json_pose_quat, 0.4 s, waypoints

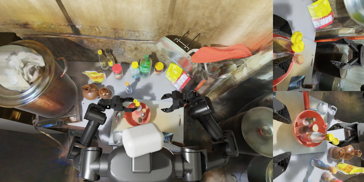R 367 -150 263, 3 69 -73, 100 -5 0, 69. L 371 32 230, 10 -88 -47, -99 -11 -1, 46. Camera 66 9 1380, 34 1 -94, 0 -100 -1
{"right": {"position": [0.367, -0.150, 0.263], "rotation": [0.254, -0.672, -0.642, -0.268], "gripper": 0.069}, "left": {"position": [0.371, 0.032, 0.230], "rotation": [0.340, 0.637, -0.576, 0.383], "gripper": 0.046}}

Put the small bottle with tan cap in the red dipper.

{"right": {"gripper": 0.070}, "left": {"position": [0.433, 0.105, 0.260], "rotation": [0.284, 0.700, -0.536, 0.377], "gripper": 0.055}}
